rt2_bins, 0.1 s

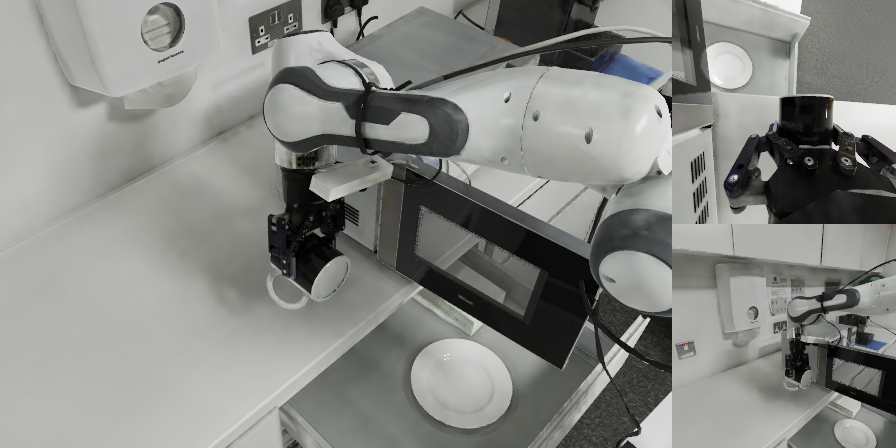R 599 227 134, -31 23 -92, -13 95 28, 80. Camera 93 579 848, 55 -44 -71, -62 -78 0

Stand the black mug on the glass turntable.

0 128 128 128 128 128 128 139
